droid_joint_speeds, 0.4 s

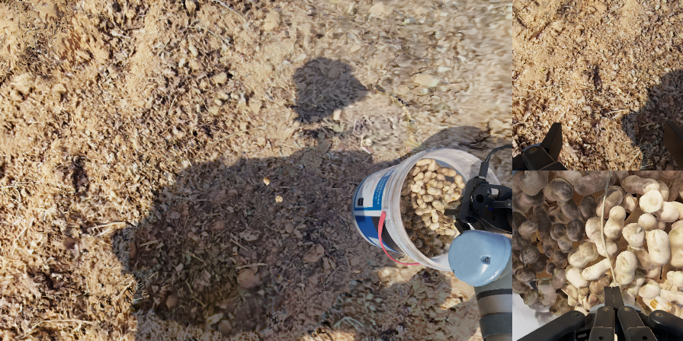R joints -105 -96 -109 -65 90 -86, 448 -537 203, 0 -1 -100, 94 -34 0, 1. L joints -46 -54 -110 -86 71 39, 372 338 461, 46 -1 -89, 1 -100 2, 88. Camera 456 7 868, 13 -14 -98, -2 -99 14

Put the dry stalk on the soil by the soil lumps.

[0.00, 0.04, 0.06, -0.10, 0.00, 0.00, 1.00, 0.00, 0.00, 0.00, 0.00, 0.00, 0.00, 0.00]
